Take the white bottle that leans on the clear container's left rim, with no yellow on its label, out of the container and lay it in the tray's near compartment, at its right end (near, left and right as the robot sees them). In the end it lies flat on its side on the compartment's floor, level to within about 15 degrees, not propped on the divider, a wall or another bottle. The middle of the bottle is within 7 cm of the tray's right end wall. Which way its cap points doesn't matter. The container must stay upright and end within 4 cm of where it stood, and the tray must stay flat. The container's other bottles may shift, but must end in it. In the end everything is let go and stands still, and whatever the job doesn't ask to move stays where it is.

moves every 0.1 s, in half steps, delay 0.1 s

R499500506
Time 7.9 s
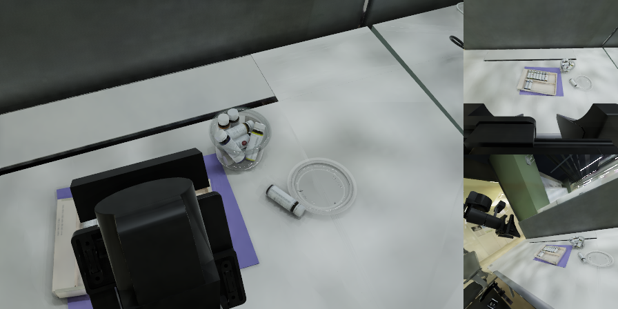C552 R484611298474566571594501534073

R496500522501498502500
R491500549
R485506582502494503500
R485520615502492503500
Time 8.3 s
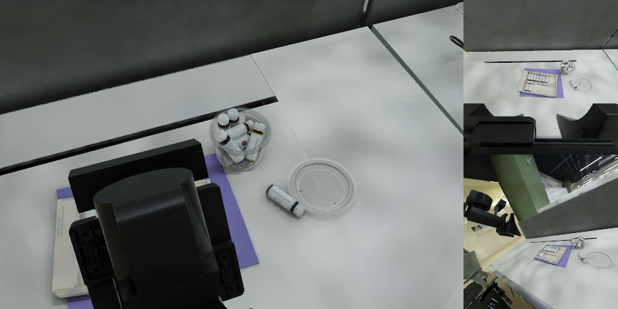C552 R483609301474565572594501534073

R487532635504488505500
R490540653506486505500
R495546667511482505500
R504558675514480505500
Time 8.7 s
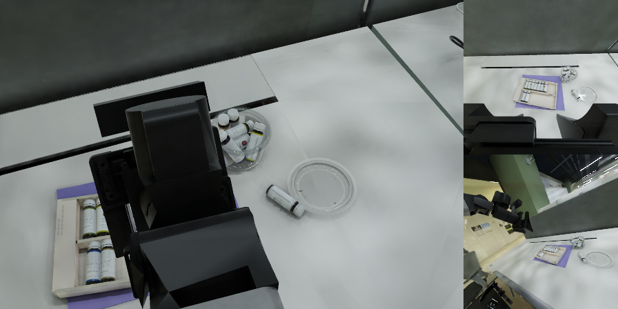C552 R482614322470564571593503536073

R513572678516480505500
R524588673516480505500
R533600664518480504500
R540608651518480504500
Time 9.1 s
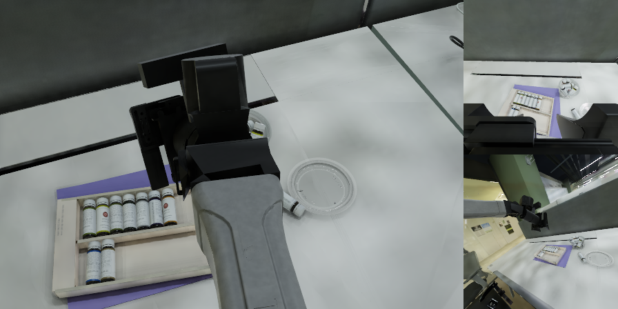C552 R485626350464559573591504541073

R545612633520480503500
R548610614520480503500
R545604593518482502500
R540592575516484501500
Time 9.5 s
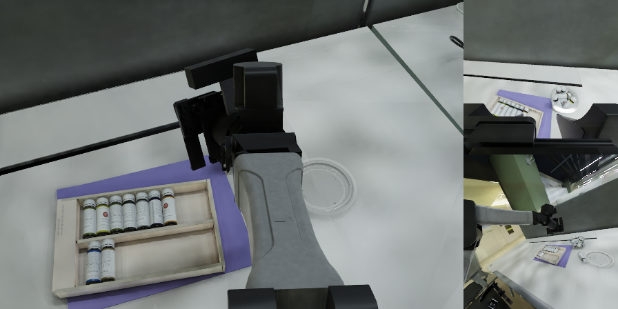C552 R493644370459552574588503547073

R532576554513486501500
R519554536510488500500
R508536519507490500500
R503526510504492499500
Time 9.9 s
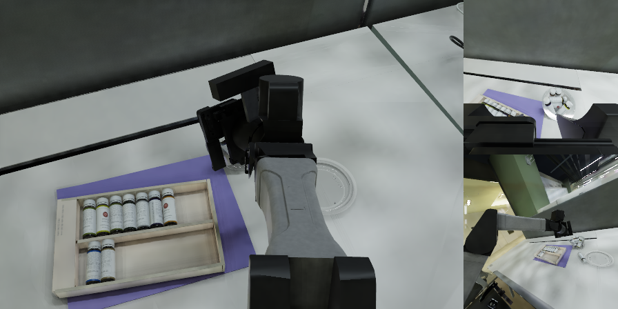C552 R498653378455548576586500551073

R501526504
R504530502
R504534499
R504536499
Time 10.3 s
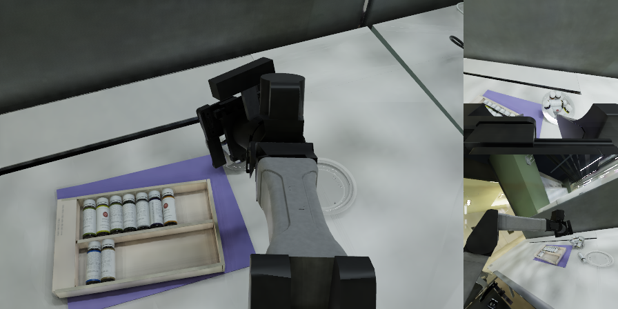C552 R498651380454545576585499553073

R506534498
R506528498
R506516498
hold
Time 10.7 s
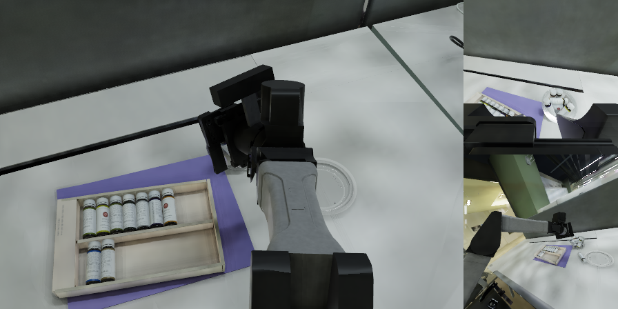C552 R498656379453547575584499554073

hold
R497496500
R497496500
R497496500
R497496500
R497496500
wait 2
R497496500
R495500514506496505494
R491502529514492509493
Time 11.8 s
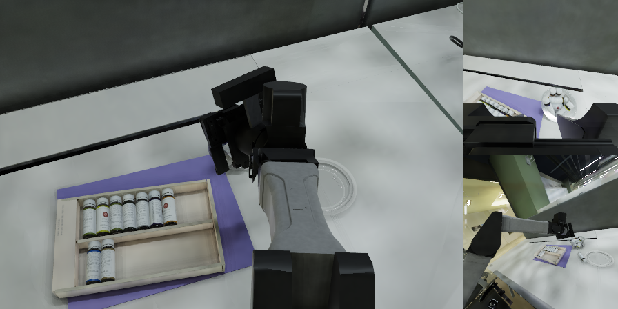C552 R499656379453547575584499554071

R487506544523488515487
R489516550526486518494
R491522549524486522487
R492518550524484522500
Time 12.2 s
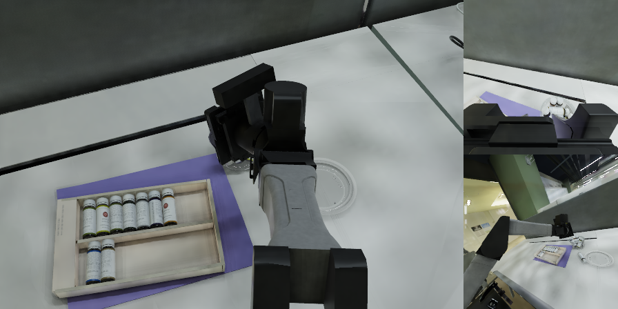C552 R496656386446536576581498559053

R491514546524486522488
R489514543525486521500
R492508526517490517500
R495518516511492512500
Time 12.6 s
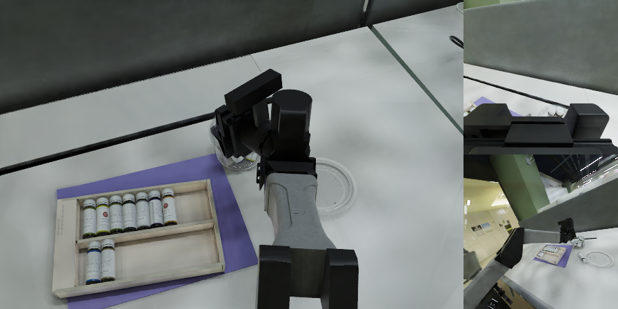C552 R495660393438521576577498564040

R499522508507494510500
R503524510506496508500
R505526506503498508500
R507530503
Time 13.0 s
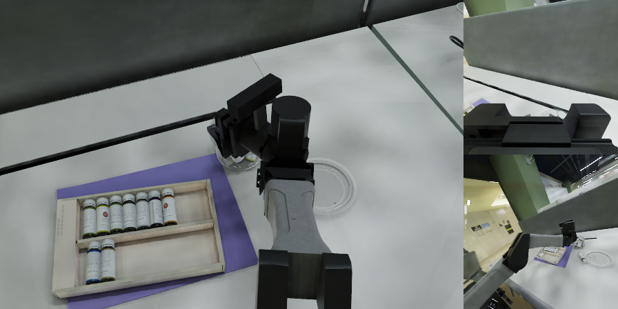C552 R493662395435515574575498566041

R507530500
R507528500
R507528500
R507530500
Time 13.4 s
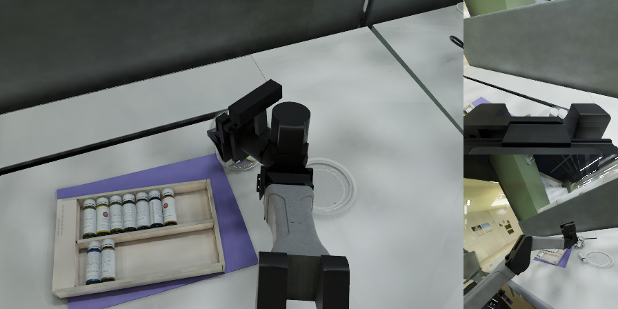C552 R493665396434514574575498567041

R507526500
R509522499
R509518499
R509514499
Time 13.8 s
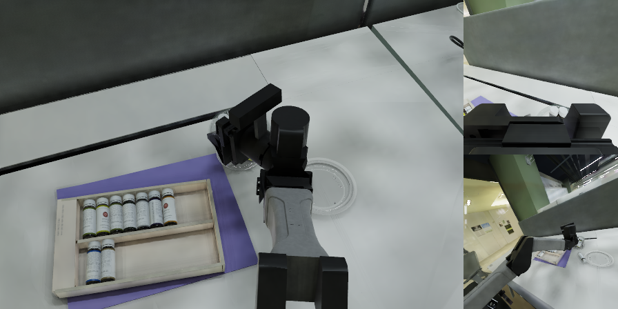C552 R493667396434514574575498567041

R509514499
R509516499
R506516498
R504514499
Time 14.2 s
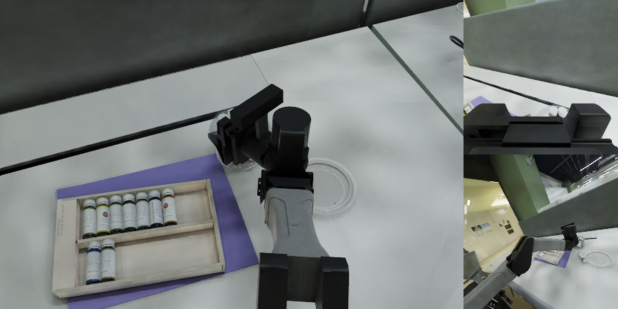C552 R494667396434514574575499566041

R502506499
hold
R498494501
R498494501
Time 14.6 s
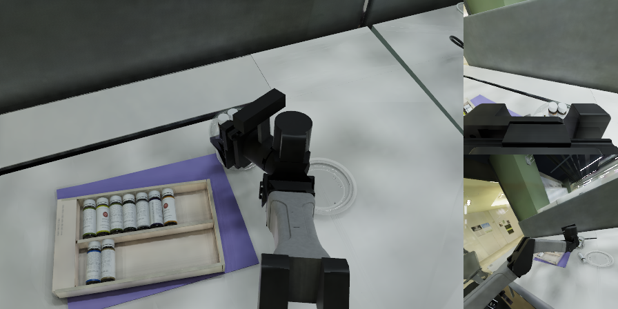C552 R495669395435514574575500566041

R498494501
R498494501
R498494501
R498494501
R498494501
R498496501
R498496501
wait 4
R499500498500500500460
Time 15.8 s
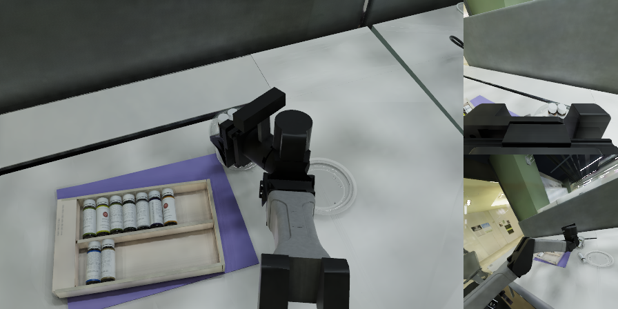C552 R495668396435514574575500566041

R499500498500500500460
R499500498499500498472
R500500500499500498480
R500500500499500498480
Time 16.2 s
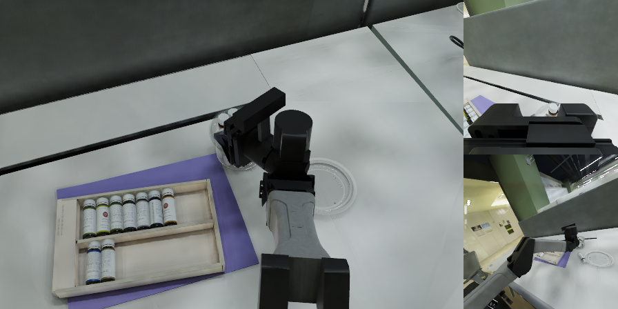C552 R494668395434514574575500566021

R500500500499500498480
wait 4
R498484504502500503490
R497466507506500505490
R495440511511500509490
R491414514514500512490
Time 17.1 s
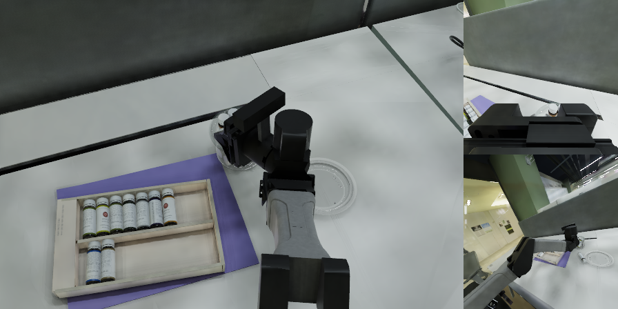C552 R494668396434514574575500566021

R492386516515500511490
R493360517518500512490
R495336514517500507490
R495350511516500505490
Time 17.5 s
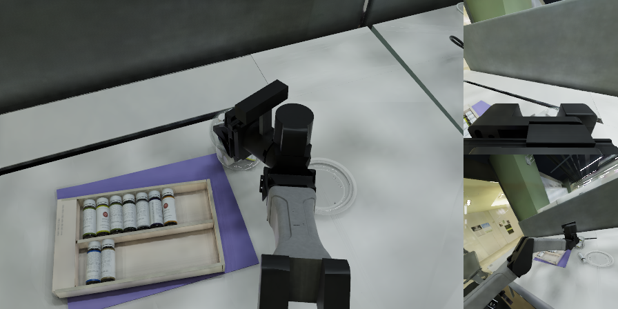C552 R494663397434511575575502566021

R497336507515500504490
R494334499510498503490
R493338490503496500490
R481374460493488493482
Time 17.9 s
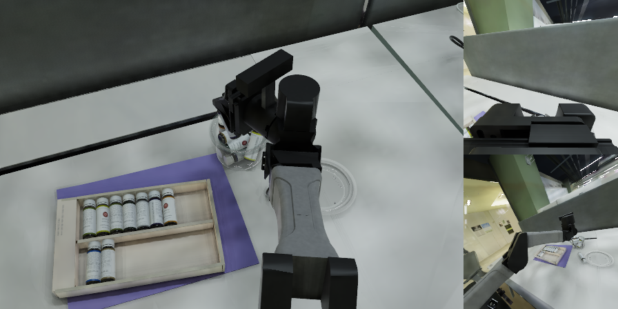C552 R494646398434507575575500566009

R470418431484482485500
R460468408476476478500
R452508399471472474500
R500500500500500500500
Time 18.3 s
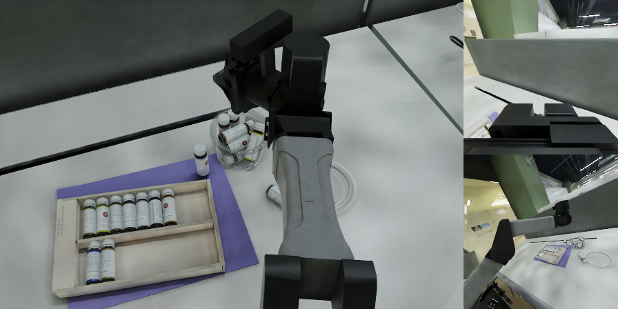C552 R492630391431516571571497570000

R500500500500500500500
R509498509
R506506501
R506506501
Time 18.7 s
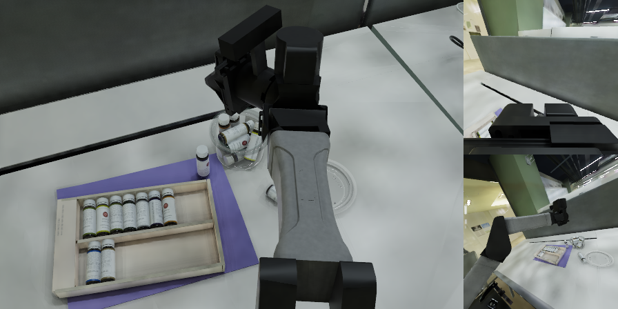C552 R490629389429518569569496572000

R506506501
R503524493497512500514
R499544486494522499508
R496558478490534497513
R493540480496542495500
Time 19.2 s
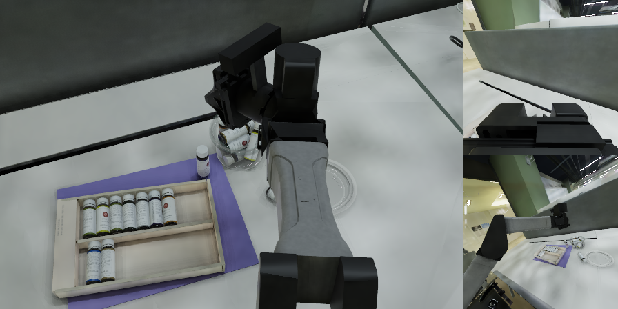C552 R491638386433524570573500569010

R484516485505546494514
R482500488511548495507
R487498492512550496513
R497506492509552499508
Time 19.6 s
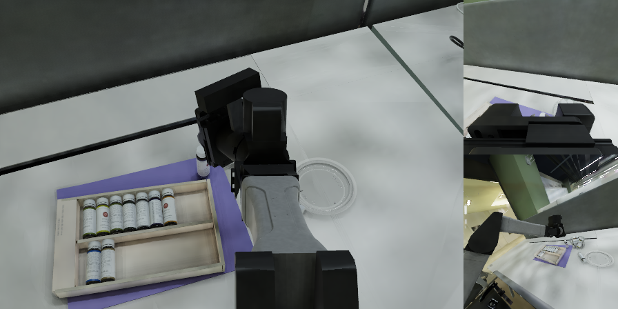C552 R488653379449534579584501554022

R507492500510540500505
R509496499508540501507
R509492499510538503507
R503496493508536504505
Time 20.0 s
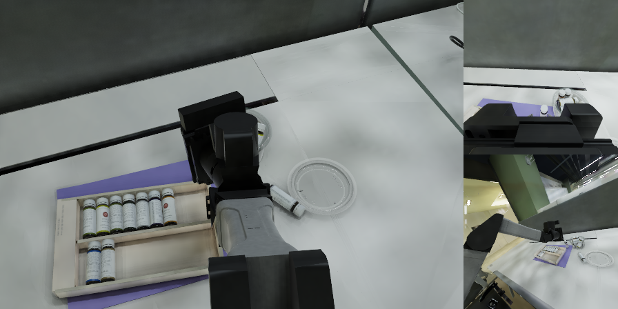C552 R488660377465538586593499538033

R495486496508526504500
R493480497508522504508
R497478500509522506508
R499486496508520504506
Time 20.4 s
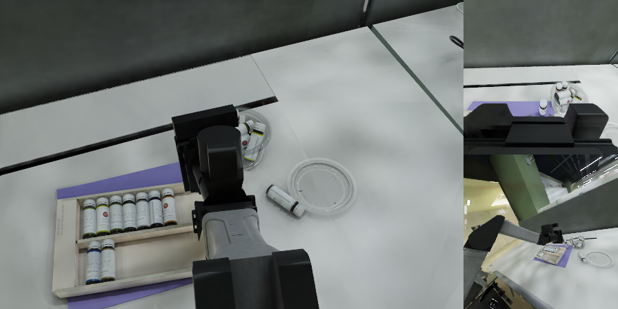C552 R487664375476539589596498527041

R498490494506518505500
R494488495506516505500
R492488496506516505500
R493492493506514505500
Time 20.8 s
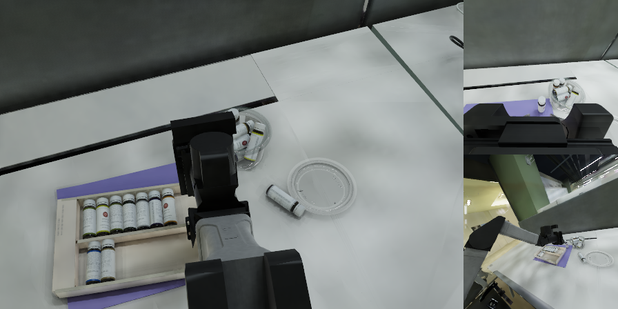C552 R488666374482540590598498520044

R493492493506514505500
R494492495506510505500
R494486499506508505500
R494484499506506505500
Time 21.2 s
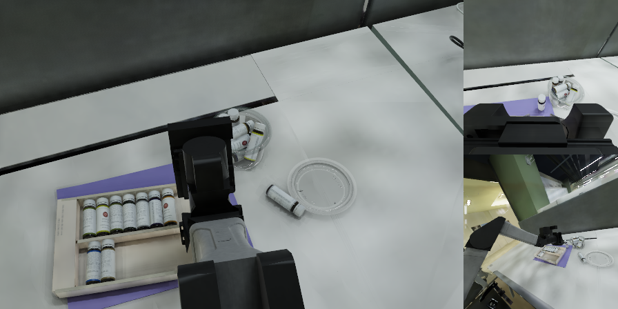C552 R488667373486541590599498516044

R493484500506504505500
R492484499506504505500
R492486499506502505500
R493486500505500504500
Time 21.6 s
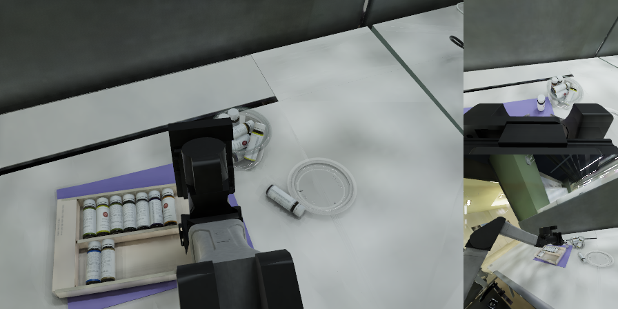C552 R488667373488540591599499514044

R497482502
R501480504
R502484503
R501492502
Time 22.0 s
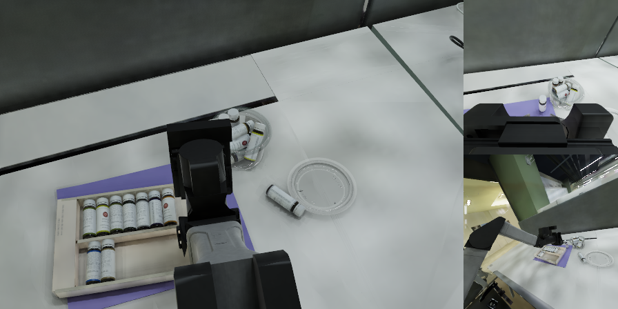C552 R487666373487538592599500514044

hold
R503508498
R502510496
R502510496
R502508499
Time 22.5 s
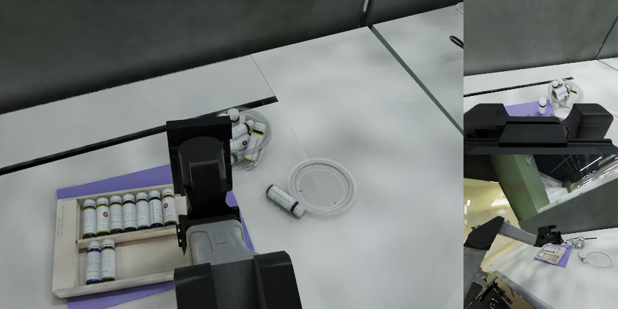C552 R487664374487537592599500514044

R502506499
R502506499
R500506500
R499506498
R499504498
R499516508506506501500
R502530516513510501500
R503542528521514502500
R502562530524518502500
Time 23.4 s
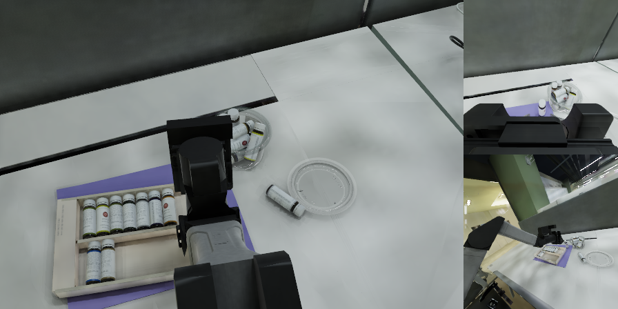C552 R487663375489533594599500512044

R500578530521518502500
R497568534522518504500
R496530535522514504500
R498504541524512505500
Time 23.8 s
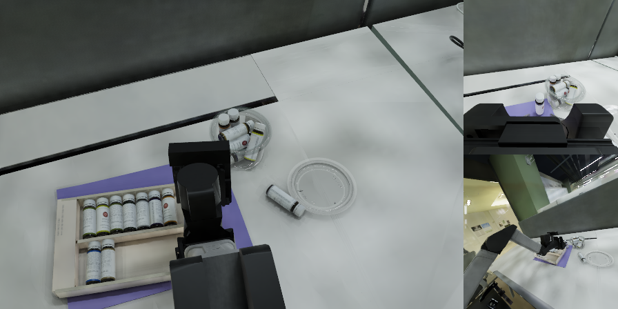C552 R488676377495527596600499505044

R497492544522510504500
R496500542520510503500
R497518530511508502500
R497532520506506501500
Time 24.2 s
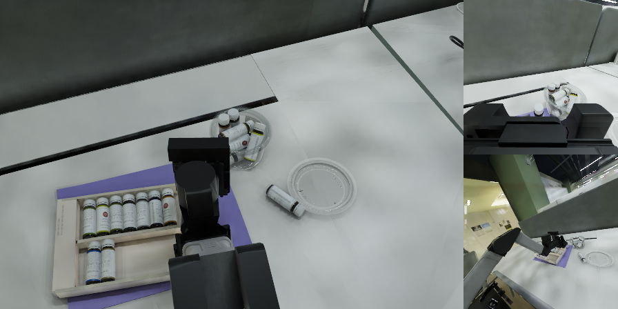C552 R488673383498517599600500502044

R497536517
R496532518
R495530521
R497530517
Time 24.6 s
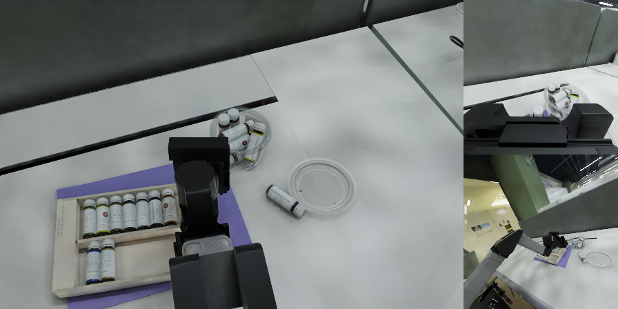C552 R488674386499515599600500501044

R498532511
R500538503
R500540500494504499500
R500542500494504499500
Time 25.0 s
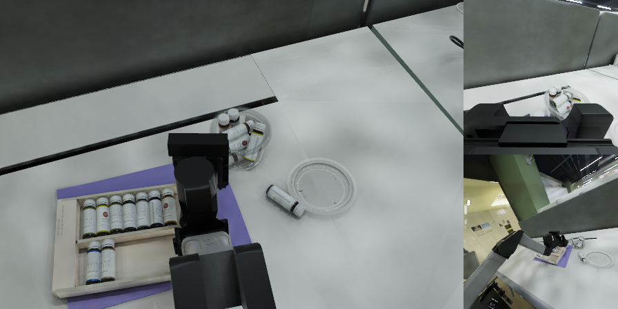C552 R487673388499513599600501501044

R500542500494504499500
R500538497494502499500
R498526497
R497508500
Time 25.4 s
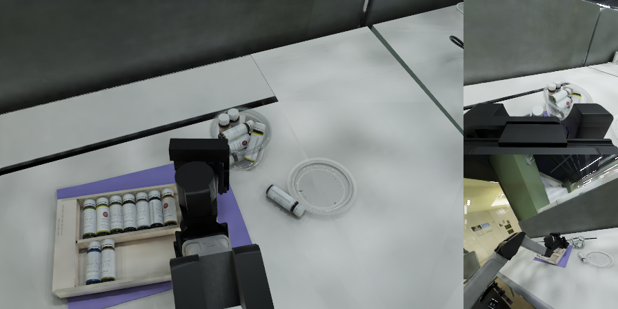C552 R488678388501515599600500499044

R496496501
R497492502
R498496501
R500496500
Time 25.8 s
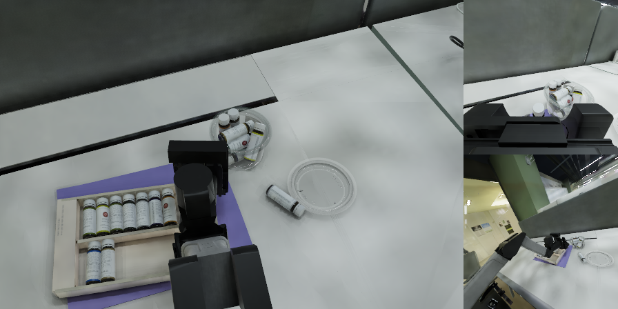C552 R488678388501515599600500499044

hold
hold
R500498500500500500460
R500498500500500500460
R500498500500500500470
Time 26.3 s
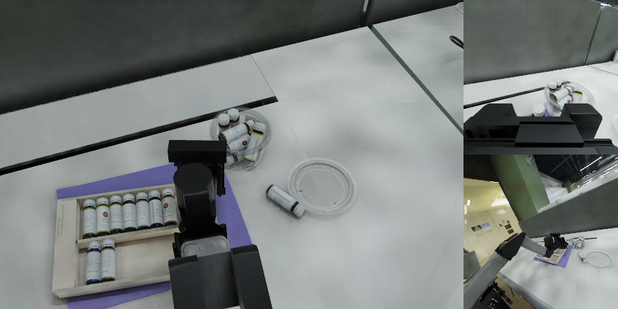C552 R487678388501515599600500499025

R500496500500500500481
R501496502500500500481
R500496500500500500481
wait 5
R500486500
R500476500
R498460497
R496444495
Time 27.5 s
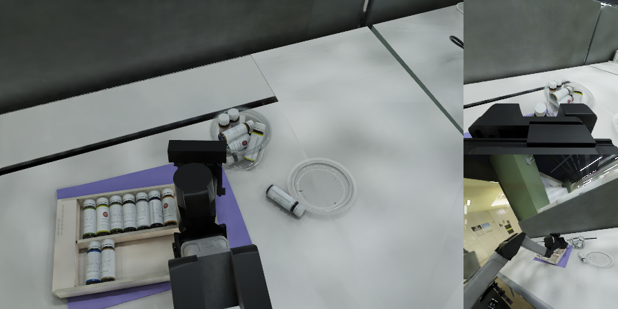C552 R487678388501516599600500499020

R494426492499498498490
R491410491499496496490
R489408488497490490490
R487414482494484485490
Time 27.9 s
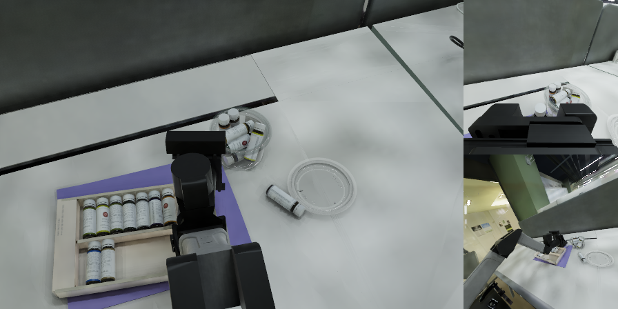C552 R487672386501520598600499500020

R487432475486476473490
R485448469478468466490
R484462465473464460490
R485470459469462458490
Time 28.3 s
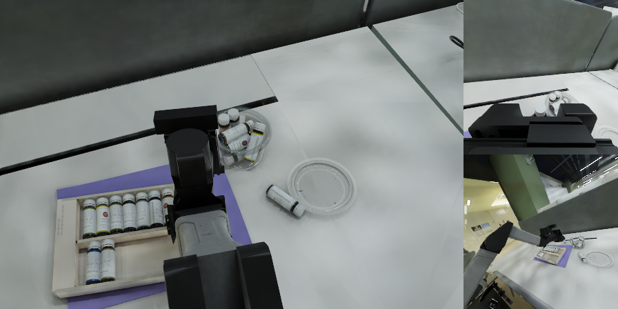C552 R486662384495526596599489508020

R487476455469460458490
R486476453471460457490
R486470453472458458490
R483462456476458460490
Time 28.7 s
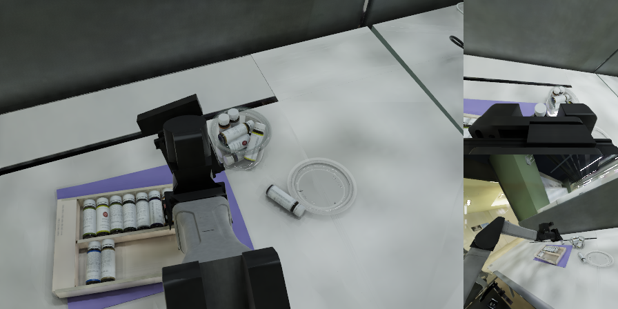C552 R485663377488545588593473527020

R481456457479458461490
R478456456479456461490
R479462454479456461490
R482470451477458462490
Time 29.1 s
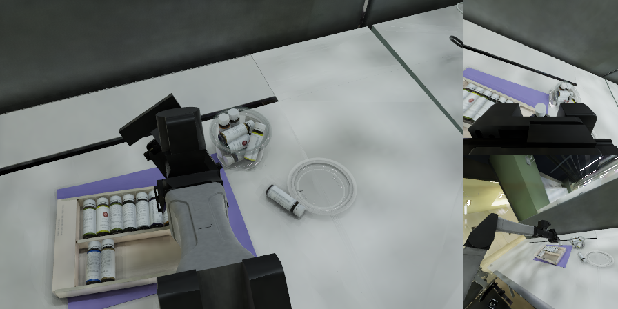C552 R484662370483561577580463547020

R486478446476458463490
R488482447476458463490
R490486448476458463490
R490488448477458462490
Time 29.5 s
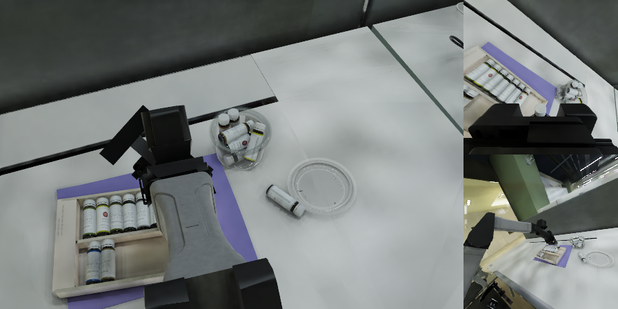C552 R483664361484576563563459566020

R490494453479460464490
R492504451477460462490
R497514455476462460490
R502526459475462459490
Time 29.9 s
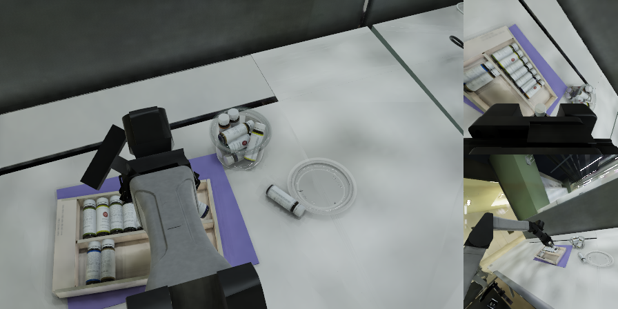C552 R480665353486586549542460582020

R506540461472462458490
R509558461469466458490
R511558467473474466490
R512552472477476468490
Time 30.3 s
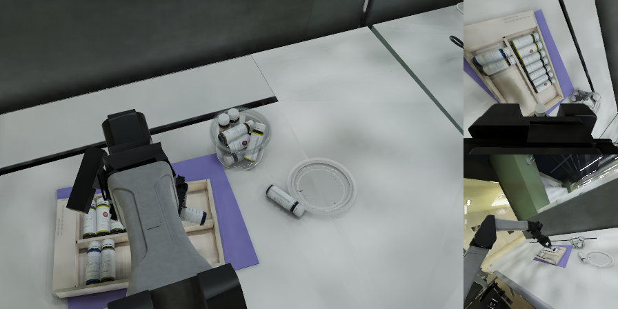C552 R479667348494592538521464591020

R510540480480476472490
R509532489484478475490
R505530494486480478490
R505532494488482479490
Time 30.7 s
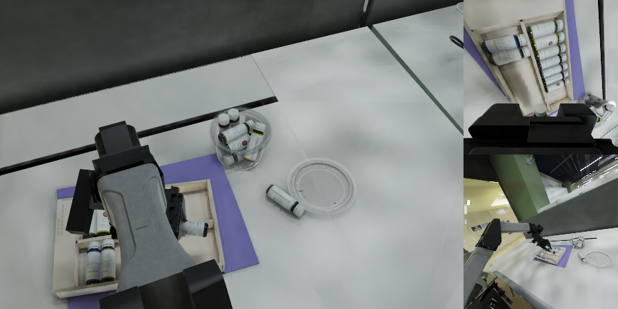C552 R480672345503596528509472595020

R504534492486482481490
R504534492486484481490
R505534494487484482490
R505528496491488487490
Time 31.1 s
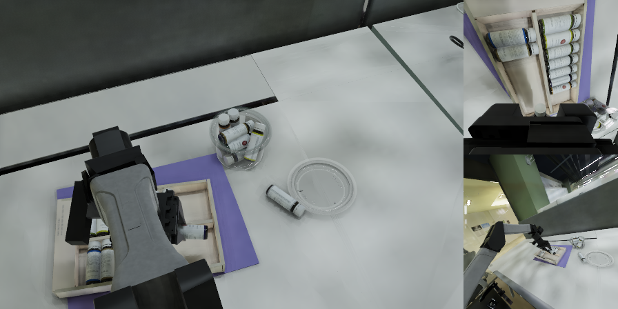C552 R480674344508597523500477597020

R505522496494490492490
R503518500498494494490
R502516503499494496490
R502516503499496496490
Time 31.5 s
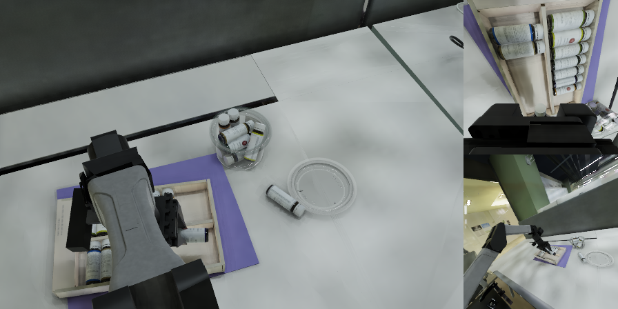C552 R480676343511597521497479598020

R501516502498496497490
R500516503
R500514503
R500508503
